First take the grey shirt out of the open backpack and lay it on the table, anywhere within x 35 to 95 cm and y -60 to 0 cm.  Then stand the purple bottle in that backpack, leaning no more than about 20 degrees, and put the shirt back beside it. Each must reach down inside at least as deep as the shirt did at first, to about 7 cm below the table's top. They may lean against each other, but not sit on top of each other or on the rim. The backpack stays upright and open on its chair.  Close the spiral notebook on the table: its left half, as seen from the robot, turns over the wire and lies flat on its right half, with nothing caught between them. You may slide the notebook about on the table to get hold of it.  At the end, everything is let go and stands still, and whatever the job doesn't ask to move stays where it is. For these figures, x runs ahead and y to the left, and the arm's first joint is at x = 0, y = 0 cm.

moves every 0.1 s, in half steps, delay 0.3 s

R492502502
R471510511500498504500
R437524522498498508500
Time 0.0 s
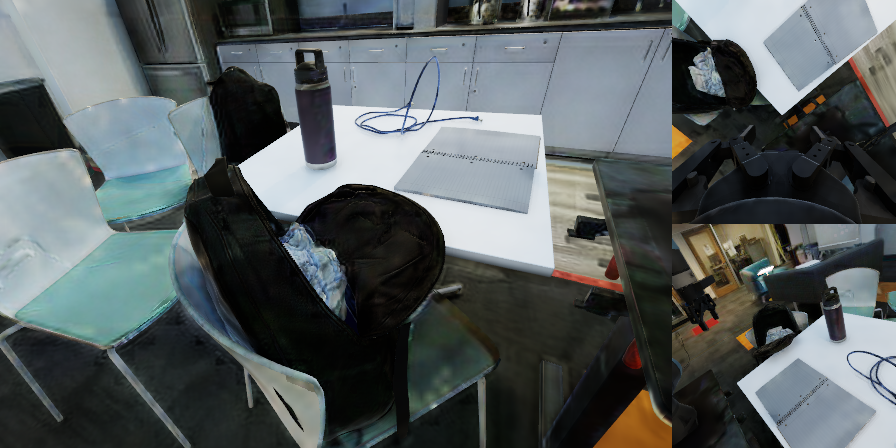C535 R569505364502600498592499539085

R404540529498496512500
R375558531497496514500
R352574527495494518500
R334592522493492521500
R326606508490492522500
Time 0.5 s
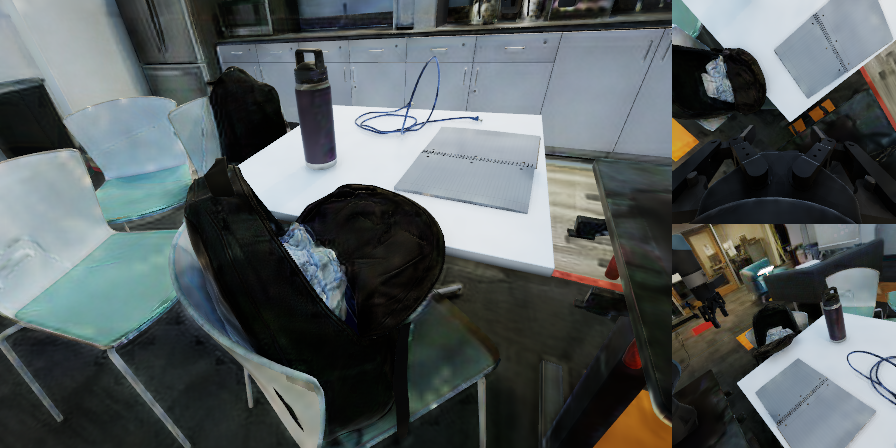C535 R554511369495600498591505541085

R323620493490490522500
R325632473488490521500
R335640459488490521500
R351644442487490520500
R372642433488490518500
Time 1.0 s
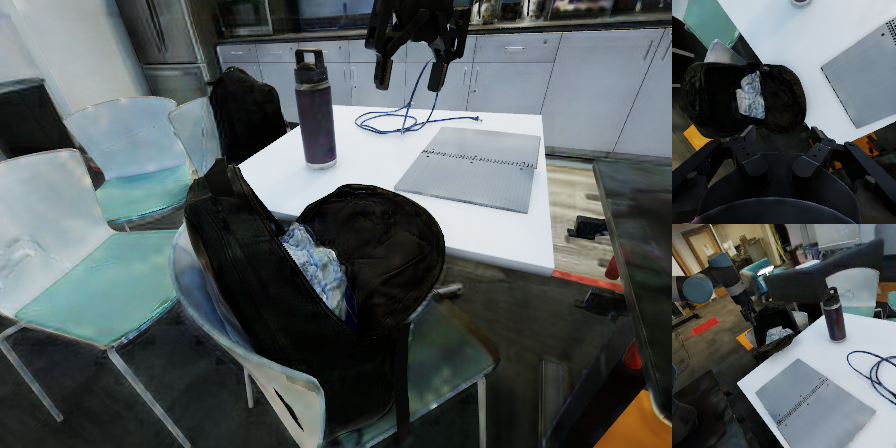C535 R514535371478597490586524546085

R395634425489490516500
R417622426489490515500
R438602434490492510500
R457580446492494507500
R477550464494496503500
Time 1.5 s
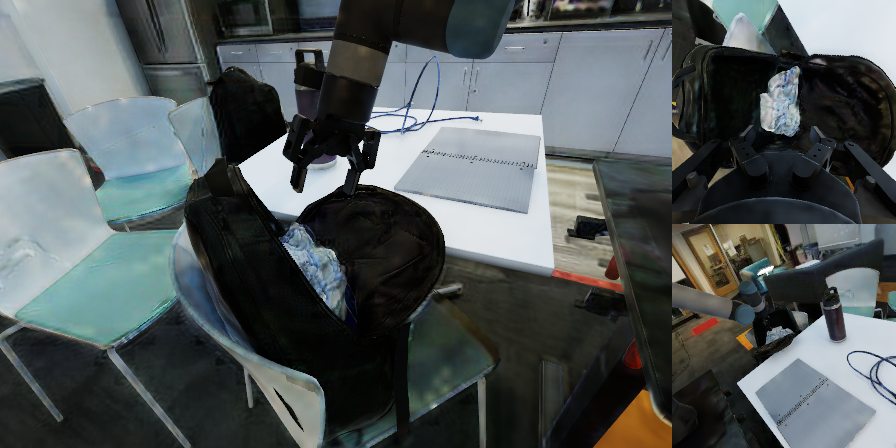C535 R486565356465591480577541549085

R492524482
R501508494
R501504498
R502504497
R502504497
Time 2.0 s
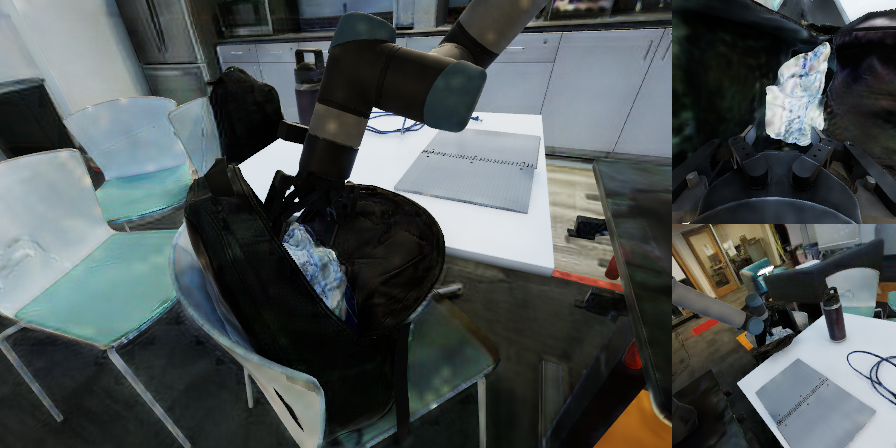C535 R480576349462589475574545550085

R504504497
R503504499
R501504498
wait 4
R497512496505500496500
R494522494508500490500
R494520494508500490500
R495520497508500486500
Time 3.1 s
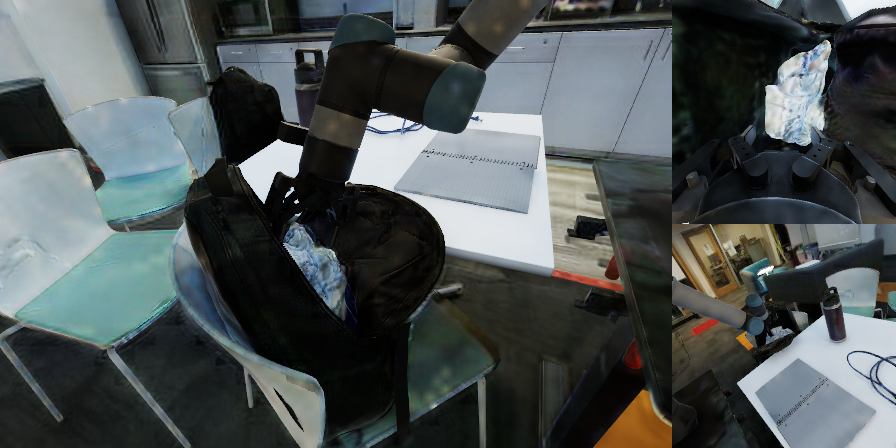C535 R480577349463589475574545550085

R495524497512500482500
R495530497519500474500
R498528499520500472500
R500526500516500475500
R501526503512500482500
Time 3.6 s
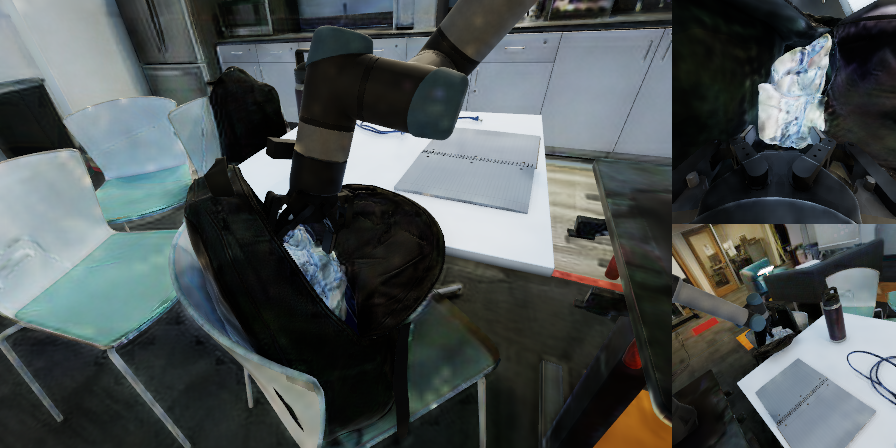C535 R479583348476596483579530554085

R499522502509500489500
R499518502508500490500
R498514499506500494500
R498512499
R497512501502500497500
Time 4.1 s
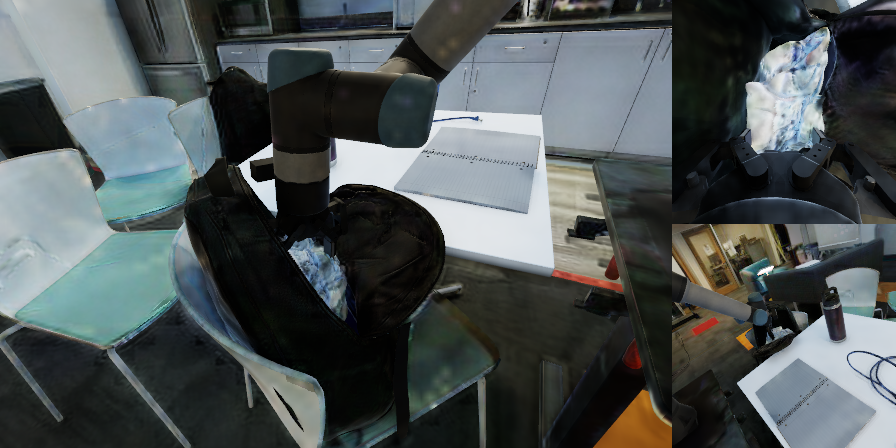C535 R479588348490599493582512556085

R499512502
R499508502
hold
R498500499503500499460
R498500499503500499460
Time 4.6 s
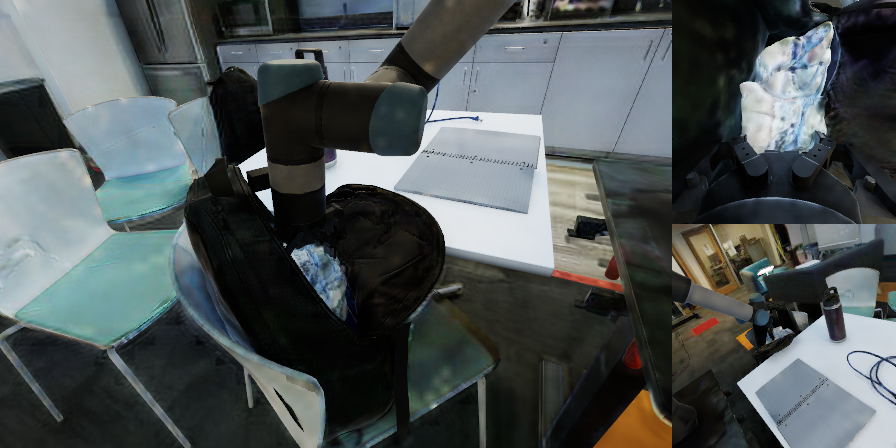C535 R479591348493600494582509556085

R498500499500500500460
R500500500500500500460
R500500500500500500460
R502500501500500500460
R500500500500500500460
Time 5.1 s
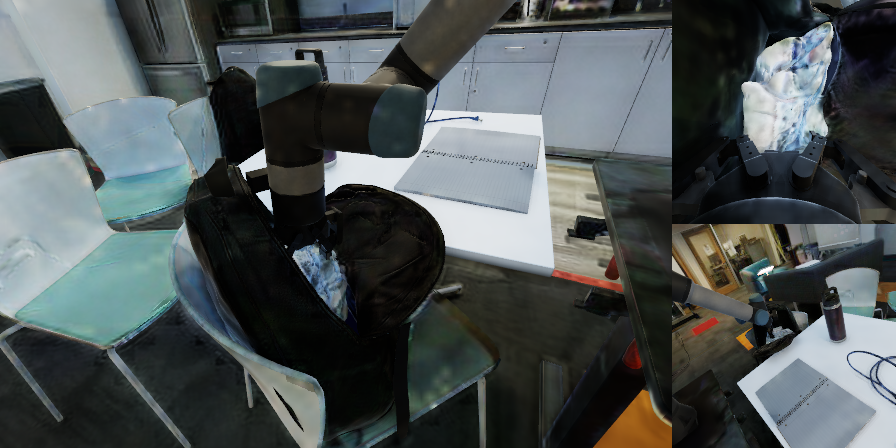C535 R479591348493600495582509556067

hold
hold
hold
hold
R500488500498500503490
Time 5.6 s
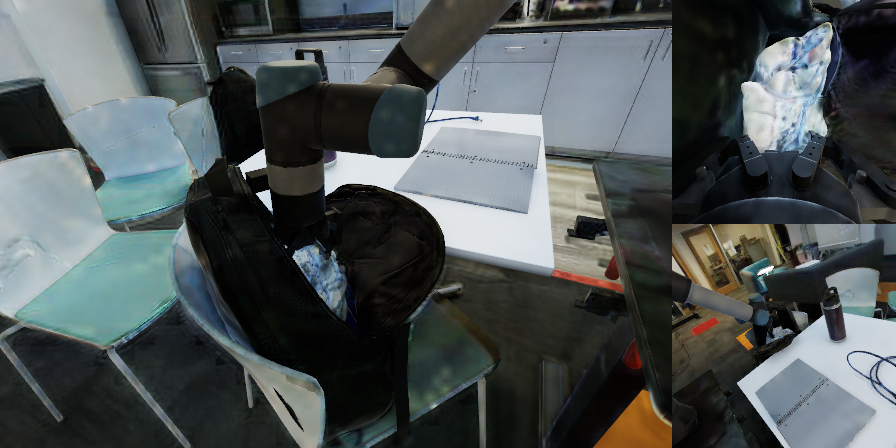C535 R479591348493600496582508556066

R500476500494500506490
R500468500493500508490
R499466502492500514490
R501462503489500519490
R502458505487500523490
R502468505492500514490
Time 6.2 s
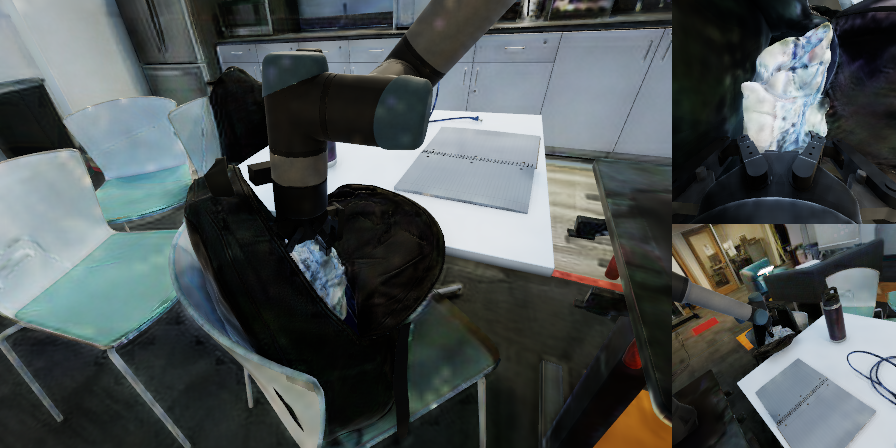C535 R479587348489599492582514556066

R503472506495500509490
R505468507497500505490
R506460510498500508490
R507458508498500508490
R507460508497500510490
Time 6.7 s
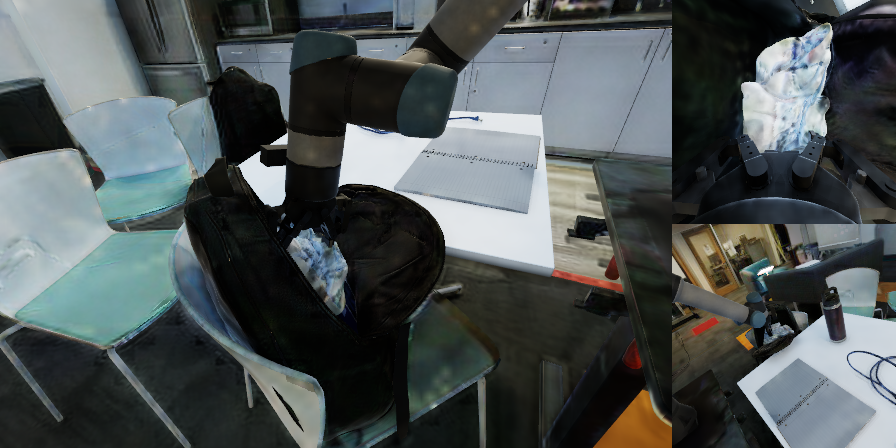C535 R481582348479597485580526554065

R507460508495500509490
R505466507496500507490
R507466508
R507464508
R509460509
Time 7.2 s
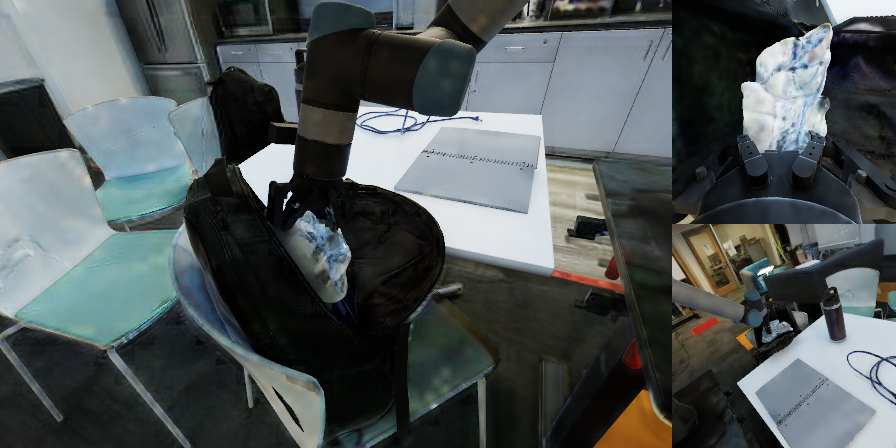C535 R482575350474595481578532553065

R510460508
R510460508
R509460509
R507464508
R503476506
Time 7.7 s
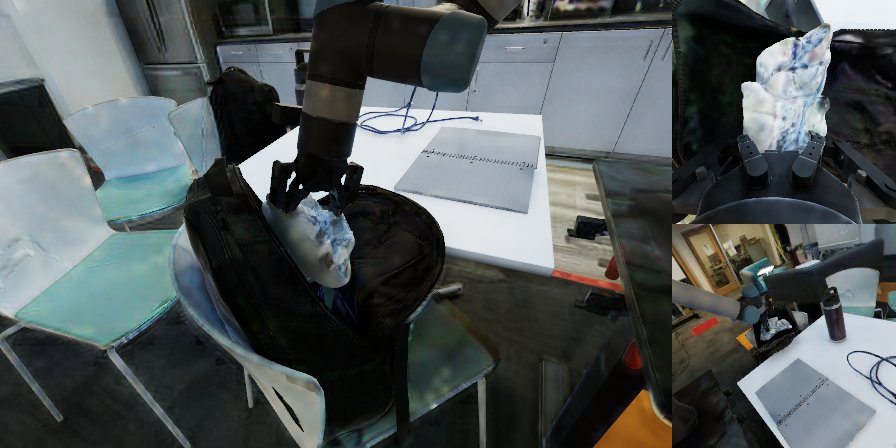C535 R485568351474595481578532553065

R501486503
R499490502
R499490502
R499492502
R499492502
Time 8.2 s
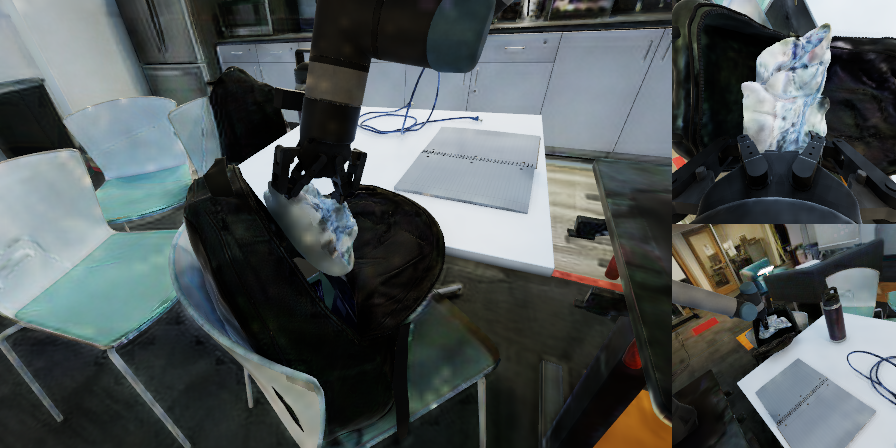C535 R486565352474595481578532553065

R499494502
R499496502
hold
hold
R503486511
R512452536503504499490
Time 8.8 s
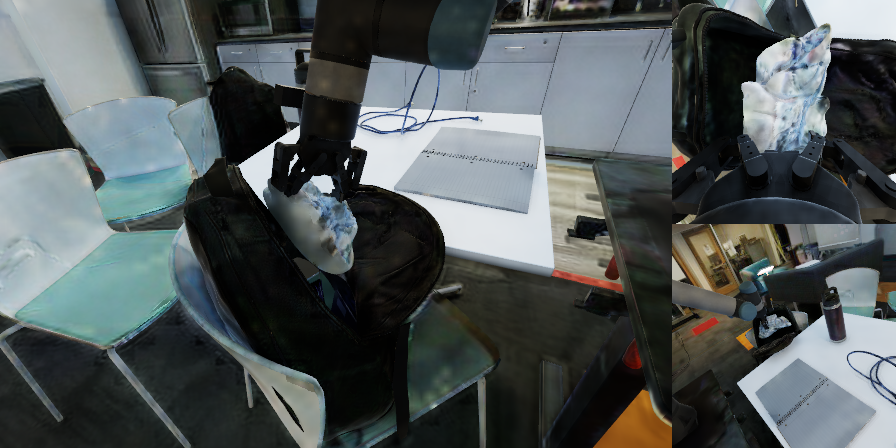C535 R485564352473595481578533553065

R527404567505506496490
R545362592504508493490
R565338598504508493490
R581330593503510495490
R588342576503510495490
R579370555503508495490
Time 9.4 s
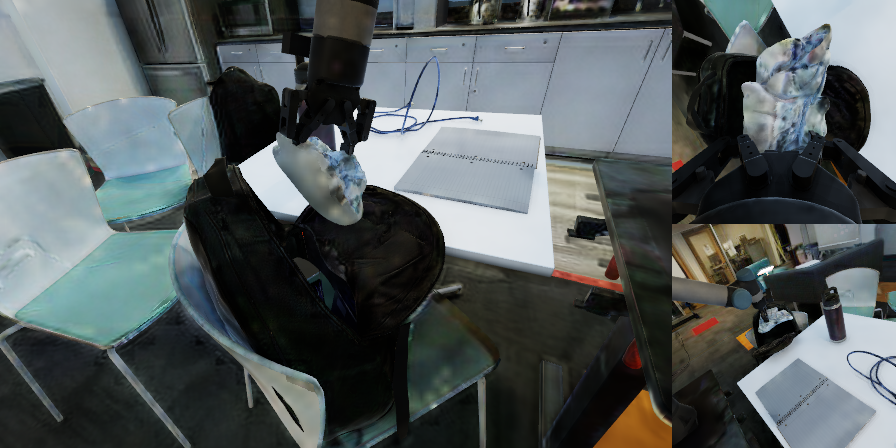C535 R493542366476596484581529550065

R555414533502504497490
R523460515
R504490505
hold
hold
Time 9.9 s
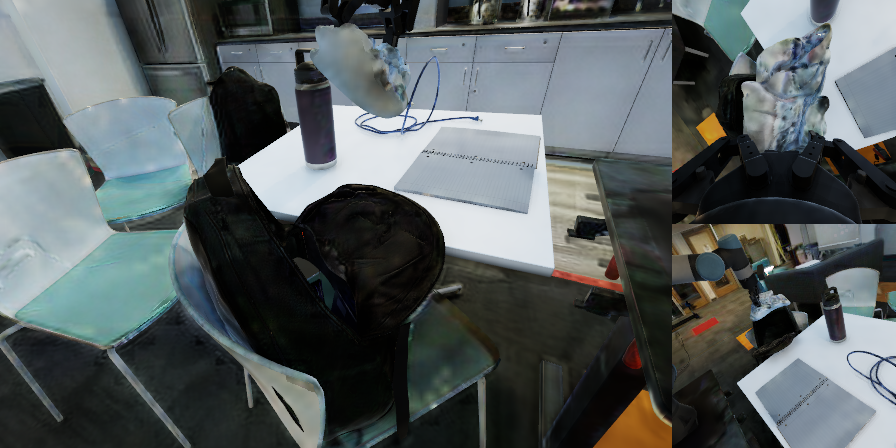C535 R509517378478597487585525547065

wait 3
R496512523501502498490
R492542580503506495490
R492586658505514491490
R503630724508520486490
R526662762509522484490
R527612673506514490490
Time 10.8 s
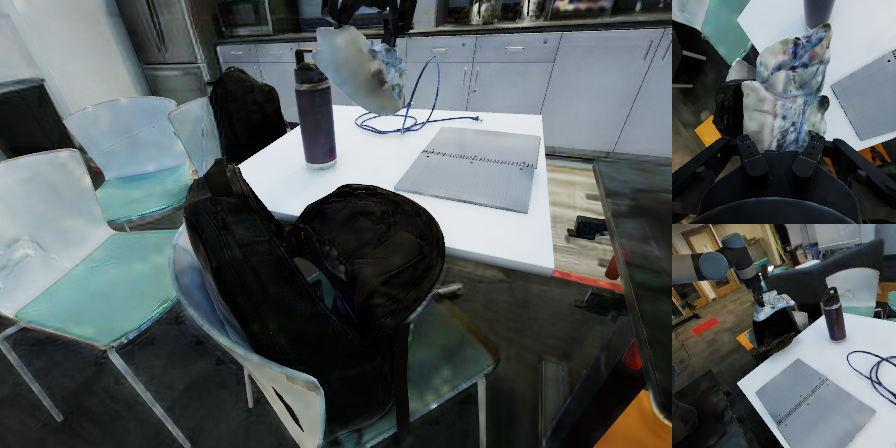C535 R507523391480597489587522544065

R543618666504514489490
R559628666504514489490
R576656693503516486490
R560606623503510490490
R529550555500506496490
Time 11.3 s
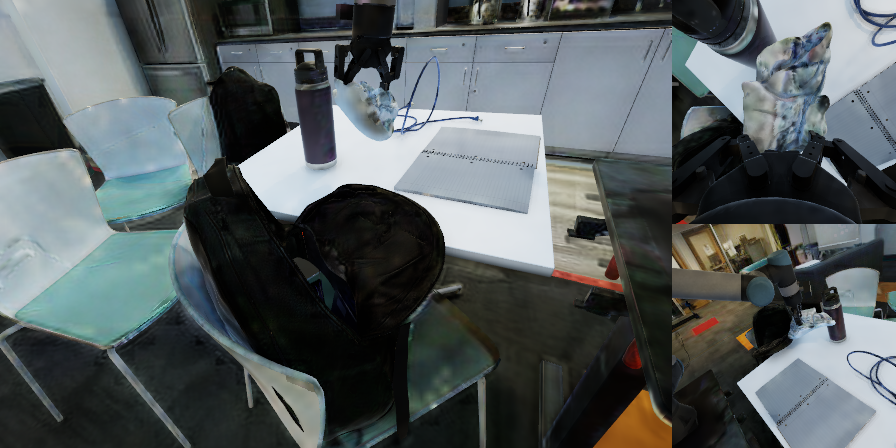C535 R514553437490599497594511532065

R510514515
hold
R502504501
hold
hold
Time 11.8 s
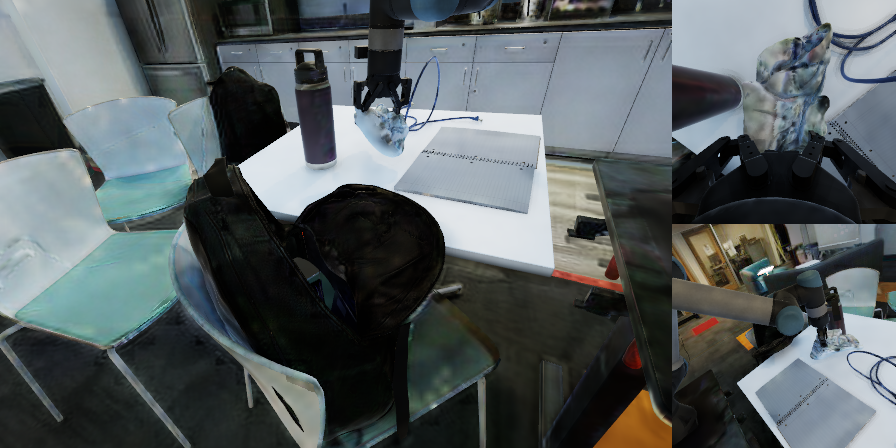C535 R521566452493600498596507528065

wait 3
R500512500
R500524500
R500534500501500498490
R501534498
R502526497
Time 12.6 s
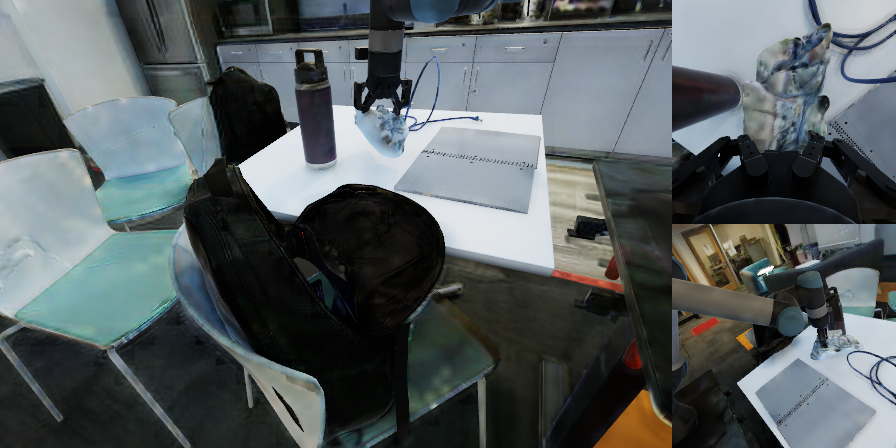C535 R521568453493600498596507527065

R500520496
R500510496
R500508496
R500504496498500499520
R500504496498500499520
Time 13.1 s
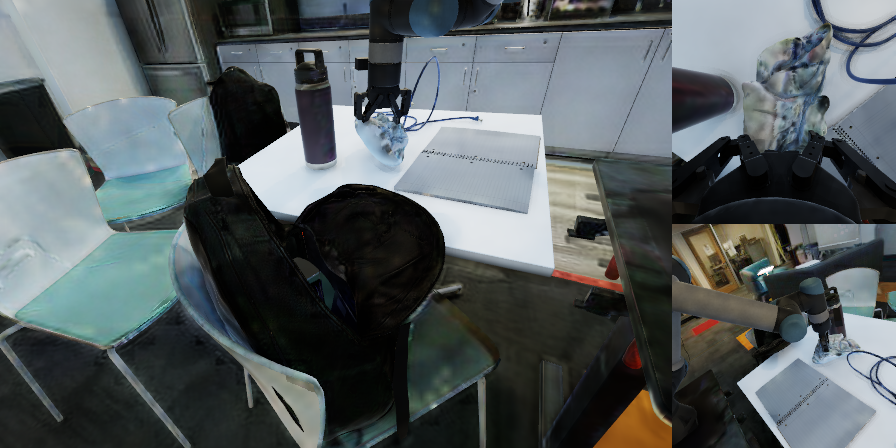C535 R522573453494600499596506527065

R500504496498500499520
R500504496500500500515
R502502497
hold
hold
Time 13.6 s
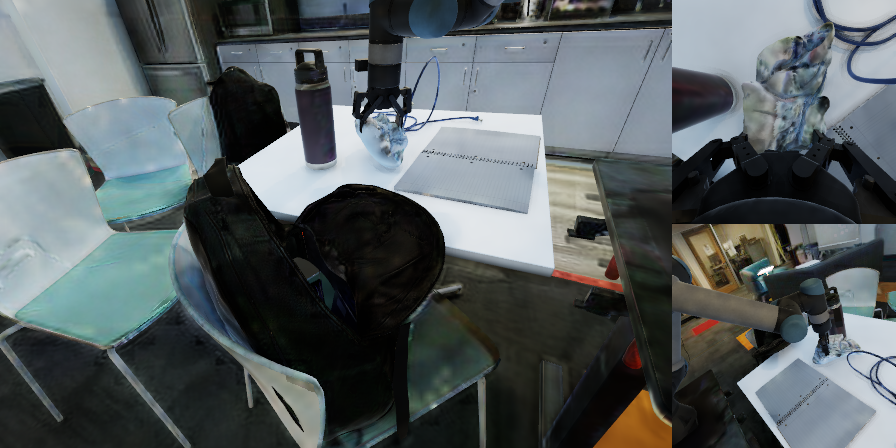C535 R522573453494600498596506527085

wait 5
R498486499
R498474499
R499466502
R499464502
R498468503
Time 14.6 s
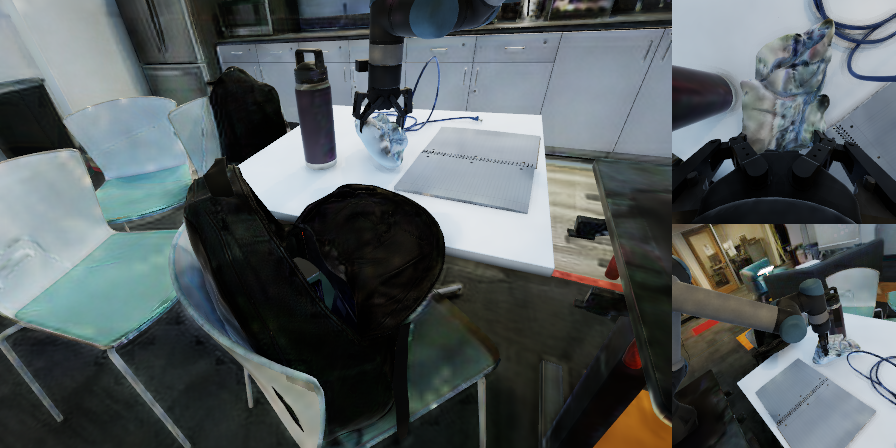C535 R522572452494600498596506527085

R499468502
R498466503
R498462503
R498460503
R498466503
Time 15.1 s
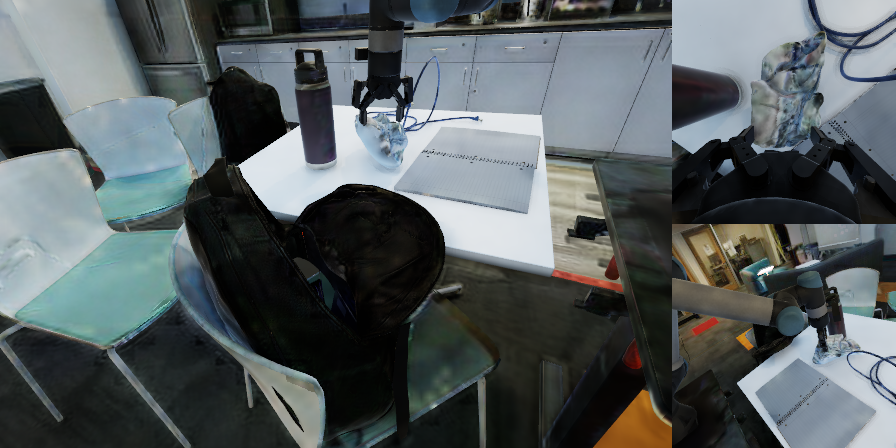C535 R522565452494600498596506527085

R498478503
R498490503
R499496502
R499496502
R499496502
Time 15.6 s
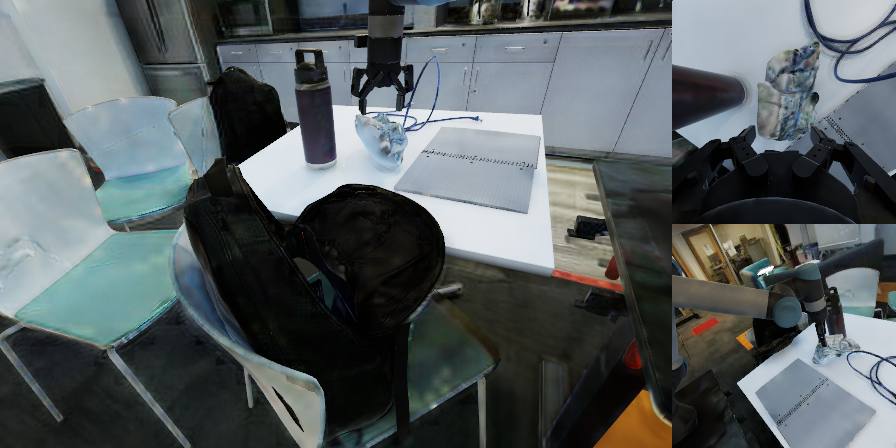C535 R522560452494600498596506527085

hold
hold
hold
hold
R464458491509484505500
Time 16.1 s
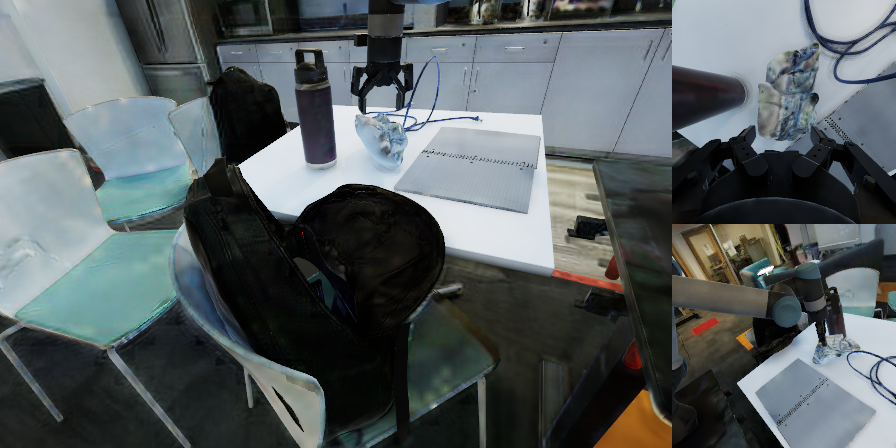C535 R522560452494600498596506527085

R387364460529448514500
R326276422546416521500
R371330435534438517500
R417382447524458511500
R469456478509484505500
R477468483508488502500
hold
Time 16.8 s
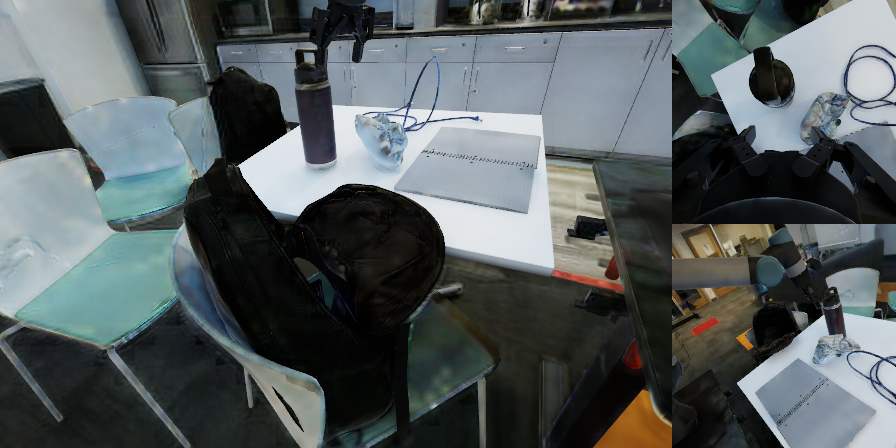C535 R498529442481597515577506563085

hold
hold
hold
R484490516503492502500
R451462551510478506500
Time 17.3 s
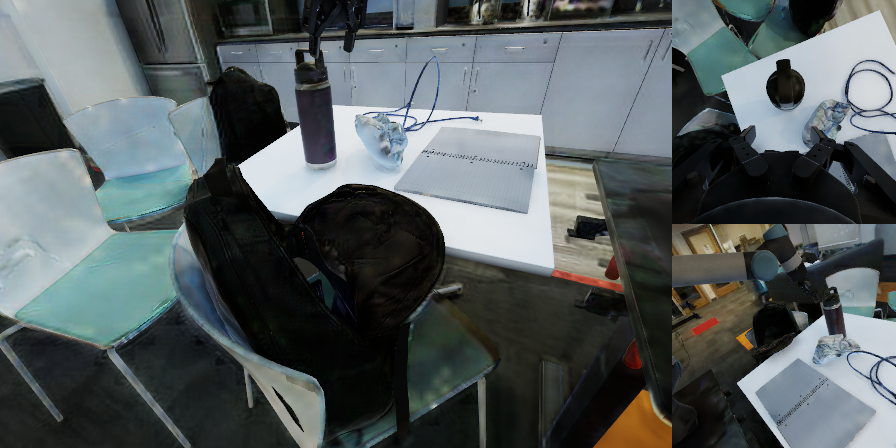C535 R495524440478596517573504568085

R421438580517464510500
R429446575518468508500
R463476541510482503500
R492500514
R501508503
R501508503
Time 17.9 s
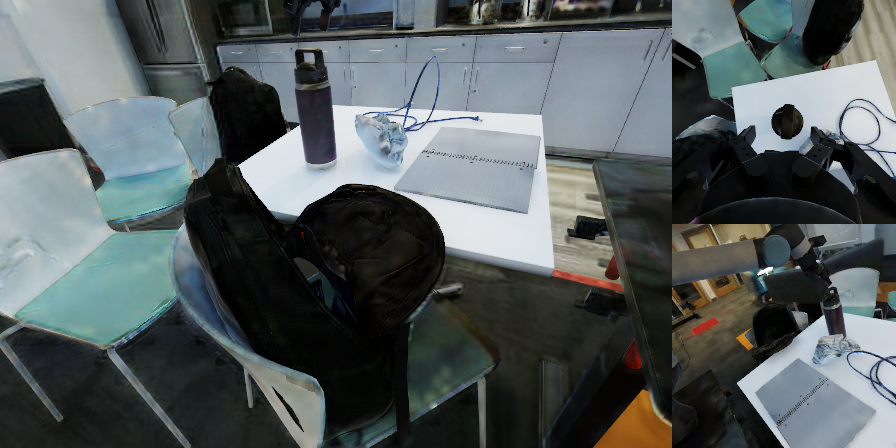C535 R483513452469592523559500581085

R501508503
R501510503
R501508503
R501504503
hold
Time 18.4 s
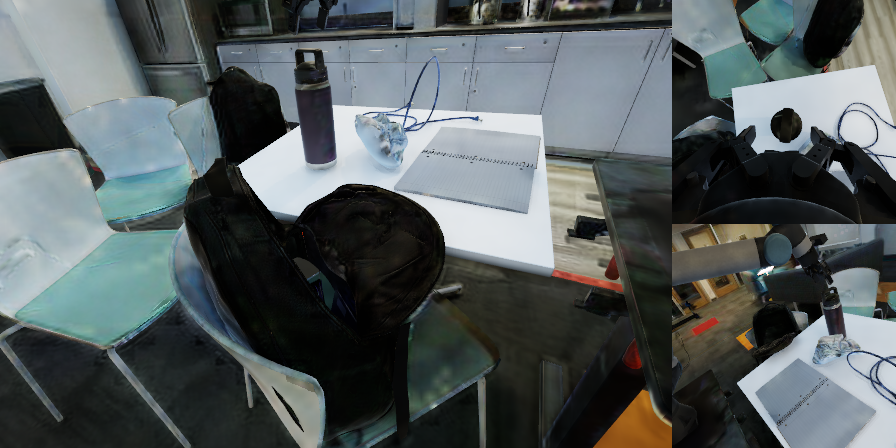C535 R483514452470593522559500581085

hold
hold
R501512503500506500486
R500524504500514500486
R501528507500516500487
R497528505500512500485
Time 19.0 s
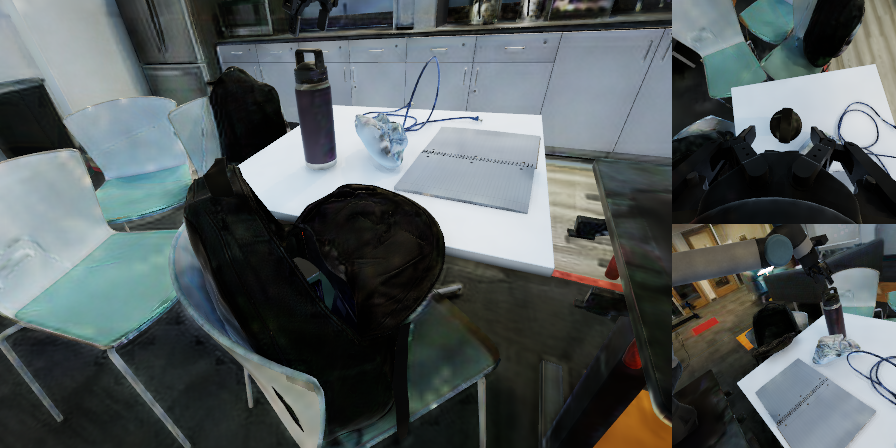C535 R483515452470593522559500581085

R497528505500508500486
R496528503500506500486
R495524502500504500487
R493522501500500500489
R493520501500500500489
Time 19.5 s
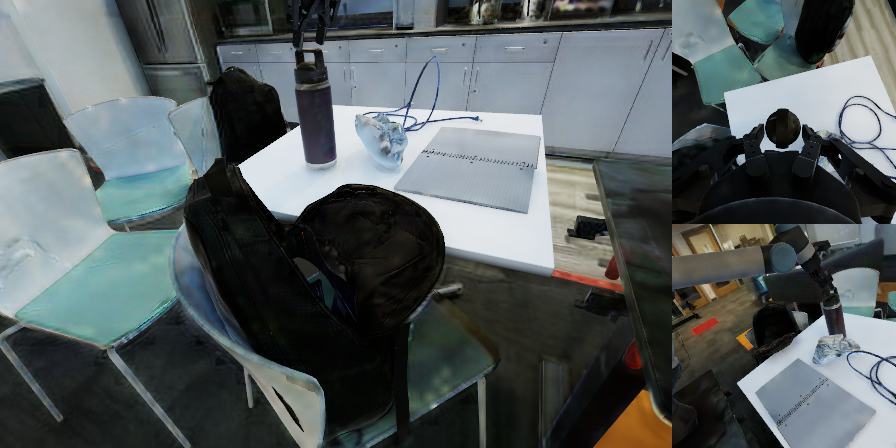C535 R483520454472593525567500575057

R496516500500500500495
R496514500
R497510498
R497506496
R497502496500500500460
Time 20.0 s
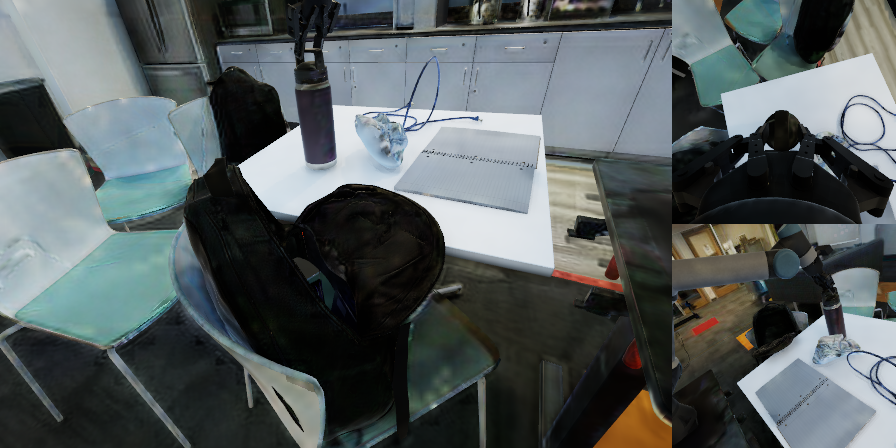C535 R482524455472592526567500574044

R497502496500500500460
R497502496500500500460
R497500496500500500473
R499500497500500500479
R501500498500500500479
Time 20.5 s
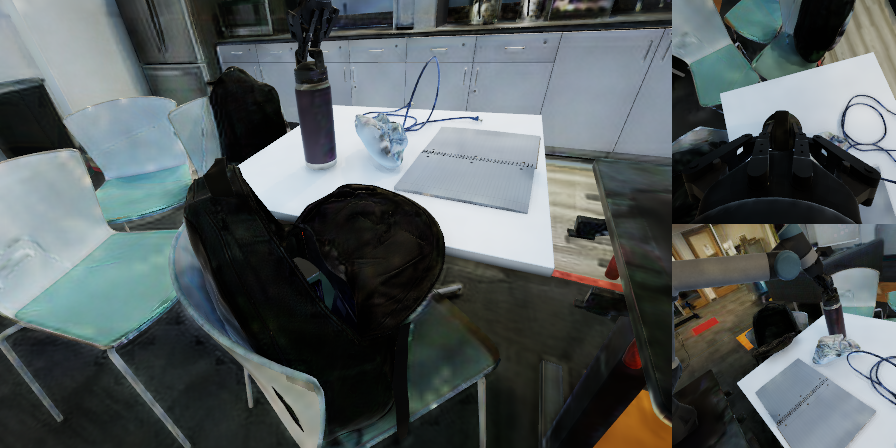C535 R481525455472593525567500574021

R501500498500500500479
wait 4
R501494498
R501488498
R501476498
R498466499
R497456501
R497460501
